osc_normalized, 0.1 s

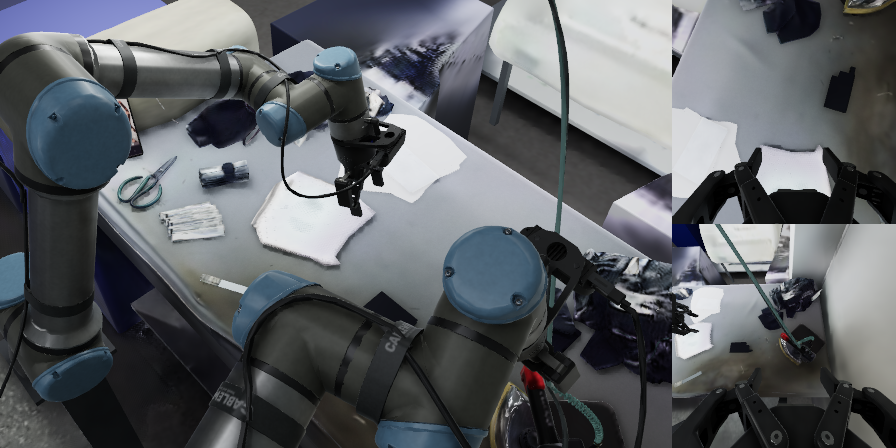R 374 -364 413, 45 1 -89, -1 -100 -1, 88. L 599 94 132, 8 -23 -97, -95 -30 0, 87. Camera -53 -508 1098, 44 47 -76, 73 -68 0

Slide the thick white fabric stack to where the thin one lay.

done
